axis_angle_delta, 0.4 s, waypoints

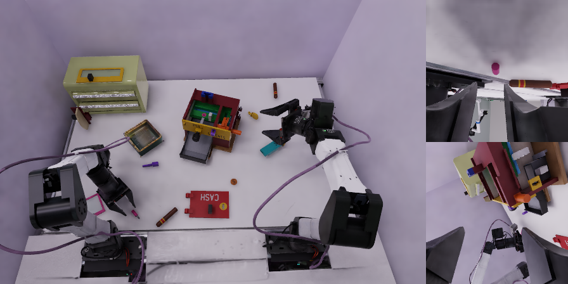R 354 -213 223, 66 57 -49, -48 -18 -86, 75. L 127 273 37, -31 -27 -91, 68 -74 -1, 35. Camera -156 -6 958, 51 -3 -86, -4 -100 1

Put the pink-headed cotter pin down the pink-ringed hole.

right position: 0.0 0.0 0.0; rotation: -0.45 -0.84 -0.31 0.1
left position: 0.3 -0.5 -2.0; rotation: 0.23 -0.81 0.54 1.9; gripper: 3.5
